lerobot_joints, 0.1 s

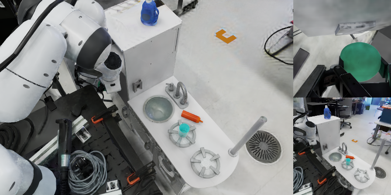R joints 23 66 22 -106 68 178 17, 399 395 97, -5 40 -91, 82 54 19, 57. Camera 225 -308 1113, 27 45 -86, 86 -51 0
{"j1.pos": 22.6, "j2.pos": 66.0, "j3.pos": 21.8, "j4.pos": -105.6, "j5.pos": 67.9, "j6.pos": 178.2, "j7.pos": 17.1, "grip.pos": 65}

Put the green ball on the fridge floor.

{"j1.pos": 25.7, "j2.pos": 79.9, "j3.pos": 21.6, "j4.pos": -88.5, "j5.pos": 76.0, "j6.pos": 181.4, "j7.pos": 1.9, "grip.pos": 19}
